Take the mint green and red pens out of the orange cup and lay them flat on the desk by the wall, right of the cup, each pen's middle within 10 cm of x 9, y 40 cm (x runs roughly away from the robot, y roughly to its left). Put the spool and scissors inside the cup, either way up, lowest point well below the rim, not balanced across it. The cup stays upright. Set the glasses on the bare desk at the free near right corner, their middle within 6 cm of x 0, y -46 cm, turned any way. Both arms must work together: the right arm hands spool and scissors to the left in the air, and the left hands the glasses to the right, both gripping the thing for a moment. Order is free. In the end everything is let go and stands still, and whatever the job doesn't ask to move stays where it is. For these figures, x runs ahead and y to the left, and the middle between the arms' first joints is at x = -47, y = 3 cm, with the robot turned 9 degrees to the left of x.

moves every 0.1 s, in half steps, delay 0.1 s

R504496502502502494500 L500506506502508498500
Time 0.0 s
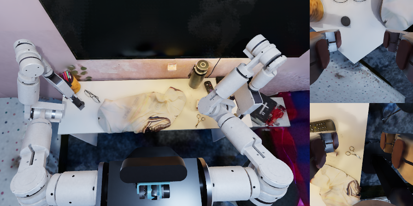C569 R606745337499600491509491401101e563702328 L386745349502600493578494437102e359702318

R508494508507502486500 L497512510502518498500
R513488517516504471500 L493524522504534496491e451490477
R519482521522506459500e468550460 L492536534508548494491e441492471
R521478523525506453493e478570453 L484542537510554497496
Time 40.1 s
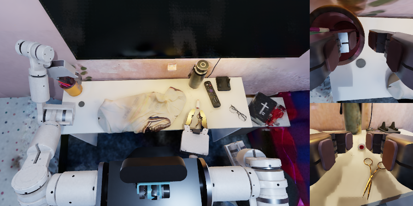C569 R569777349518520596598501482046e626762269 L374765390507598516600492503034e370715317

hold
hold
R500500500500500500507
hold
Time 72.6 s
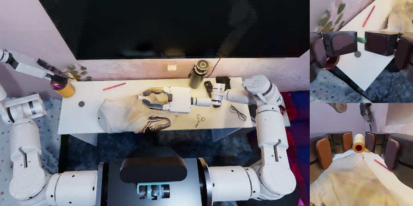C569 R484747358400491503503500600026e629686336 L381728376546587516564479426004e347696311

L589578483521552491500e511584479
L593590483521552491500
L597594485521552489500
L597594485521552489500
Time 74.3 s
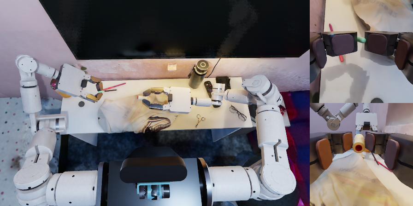C569 R484747358400491503503500600026e629686336 L418770371564577499494505400004e357726304

L450564507501498512500
L435572515503498516500
L443574521501500516500
L455572526501500514500
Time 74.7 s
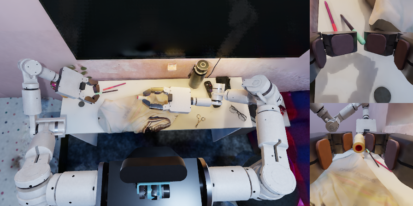C569 R484747358400491503503500600026e629686336 L407784375555584501494506400004e356728301

L471556522501498510500
L481540517502498508500
L490512507
L496488500
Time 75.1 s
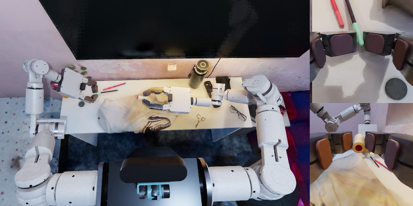C569 R484747358400491503503500600026e629686336 L403791378551586503494507400004e355727302

L496468498500500500526
L494458500500500500526
L490458503498492502509
L490462505496484502500
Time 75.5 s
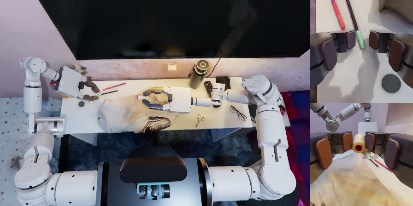C569 R484747358400491503503500600026e629686336 L402784378550586503497505400025e355725303

L481436509492470506505
L473410513489454509500
L469398516489448511500
L465400516487444511500
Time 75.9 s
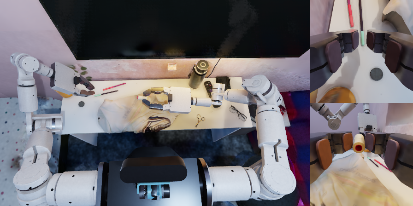C569 R484747358400491503503500600026e629686336 L395765380541590511533496406029e355718307

L457418518487444511500
L451438517487444509500
L445460515488442507500
L443474513488442507500
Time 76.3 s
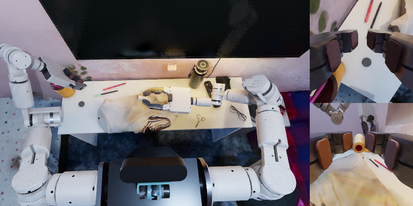C569 R484747358400491503503500600026e629686336 L386754383531594517567491426027e356712312

L441480513486444507507
L439480513486444507500
L439482513488442507500
L441482513488442507500
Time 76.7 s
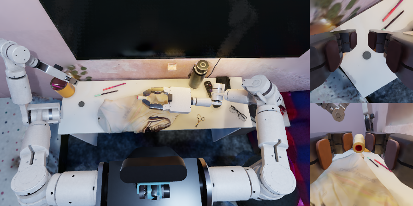C569 R484747358400491503503500600026e629686336 L373750385518597518592489462035e357707314

L445502511490444507500
L445520509492446506506
L462522504494464504505
L478516501498478502500
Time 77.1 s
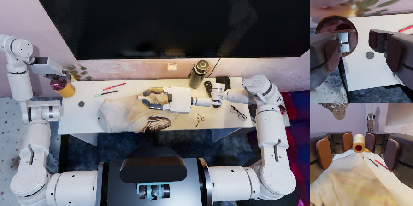C569 R484747358400491503503500600026e629686336 L362752387508598516600492499041e358704316

L490508499500490502500
L498504500
hold
hold
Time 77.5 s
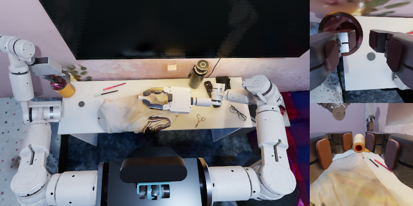C569 R484747358400491503503500600026e629686336 L361753387507599516600492503041e358705316

hold
hold
hold
hold
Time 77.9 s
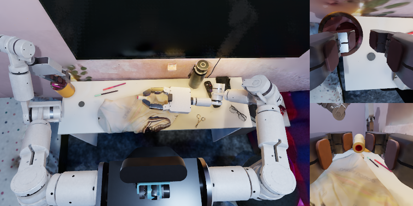C569 R484747358400491503503500600026e629686336 L361753387507599516600492503040e358705316

hold
hold
hold
hold
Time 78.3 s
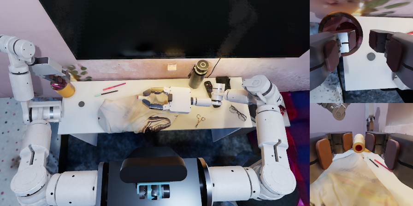C569 R484747358400491503503500600026e629686336 L361753387507599516600492503041e358705316

hold
hold
hold
hold
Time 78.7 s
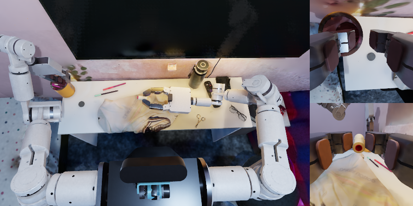C569 R484747358400491503503500600026e629686336 L361753387507599516600492503040e358705316

hold
hold
hold
hold
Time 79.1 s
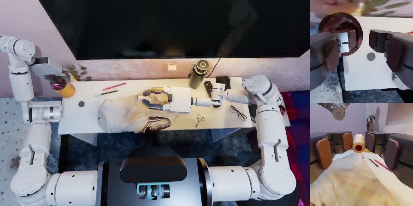C569 R484747358400491503503500600026e629686336 L361753387507599516600492503041e358705316

hold
hold
hold
hold
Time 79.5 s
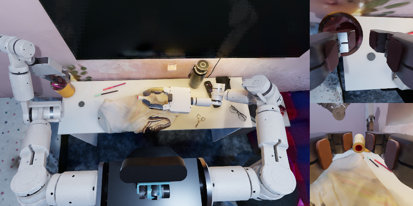C569 R484747358400491503503500600026e629686336 L361753387507599516600492503039e358705316

hold
hold
hold
hold
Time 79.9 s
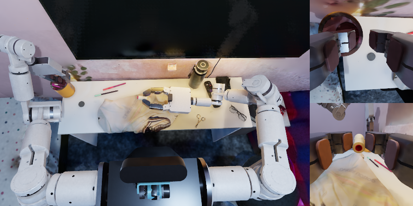C569 R484747358400491503503500600026e629686336 L361753387507599516600492503041e358705316

hold
hold
hold
hold
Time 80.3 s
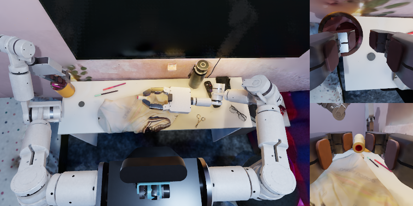C569 R484747358400491503503500600026e629686336 L361753387507599516600492503039e358705316

hold
hold
hold
hold
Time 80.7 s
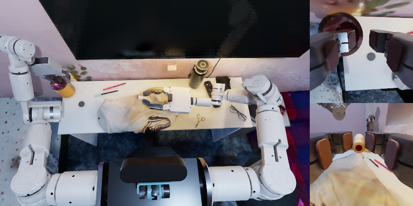C569 R484747358400491503503500600026e629686336 L361753387507599516600492503041e358705316

hold
hold
hold
hold
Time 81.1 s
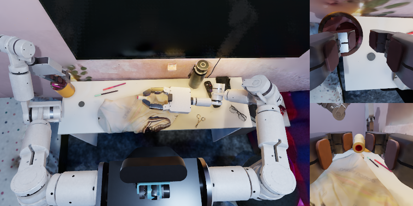C569 R484747358400491503503500600026e629686336 L361753387507599516600492503040e358705316

hold
hold
hold
hold
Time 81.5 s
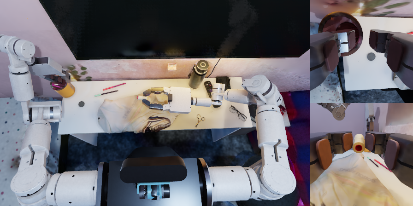C569 R484747358400491503503500600026e629686336 L361753387507599516600492503041e358705316

hold
hold
hold
hold
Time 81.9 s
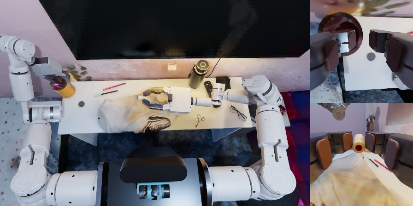C569 R484747358400491503503500600026e629686336 L361753387507599516600492503041e358705316

hold
hold
hold
hold
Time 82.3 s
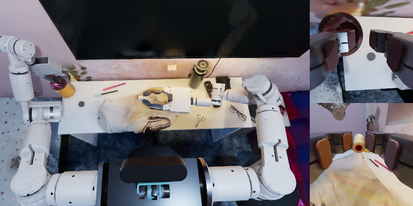C569 R484747358400491503503500600026e629686336 L361753387507599516600492503040e358705316

hold
hold
hold
hold
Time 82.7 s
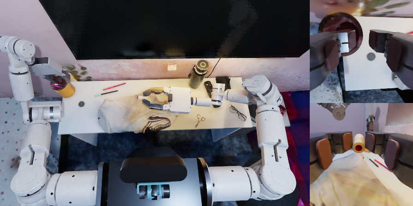C569 R484747358400491503503500600026e629686336 L361753387507599516600492503041e358705316

hold
hold
hold
hold
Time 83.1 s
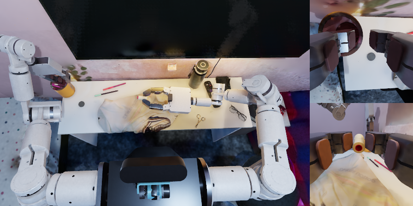C569 R484747358400491503503500600026e629686336 L361753387507599516600492503040e358705316

hold
hold
hold
hold
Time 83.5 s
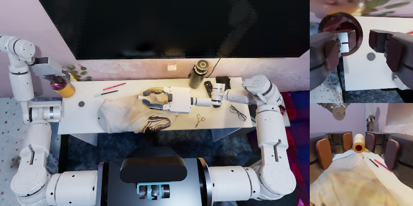C569 R484747358400491503503500600026e629686336 L361753387507599516600492503041e358705316

hold
hold
hold
hold
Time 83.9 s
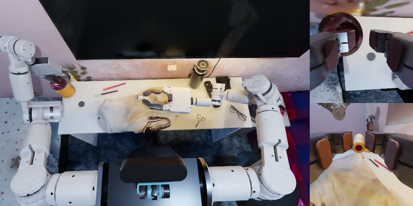C569 R484747358400491503503500600026e629686336 L361753387507599516600492503039e358705316

hold
hold
L498510504498492498500
L498520506498486496500
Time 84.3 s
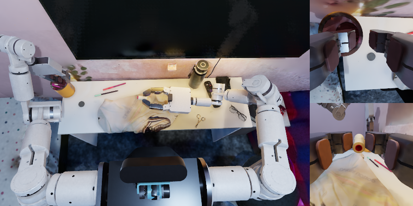C569 R484747358400491503503500600026e629686336 L361754387507599516600492505041e359706316

L497536510498478496500
L497548516496470496500
L497544510496480496500
L500534504498492498495
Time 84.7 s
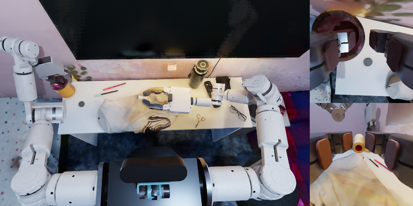C569 R484747358400491503503500600026e629686336 L360762390508599515597489522039e360709315

L500518500500496500478
L500506498500498500484
hold
hold
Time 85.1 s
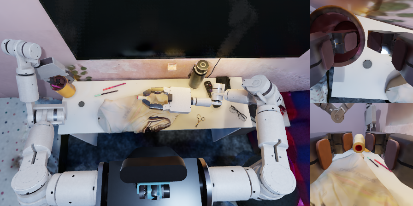C569 R484747358400491503503500600026e629686336 L360765390507599515597489523018e360711314

hold
hold
hold
hold
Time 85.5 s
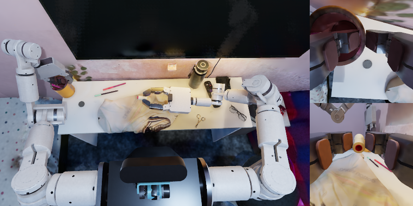C569 R484747358400491503503500600026e629686336 L360765390507599515597489523016e360711314

hold
hold
hold
L504500498500508500500
L506500494500514502500
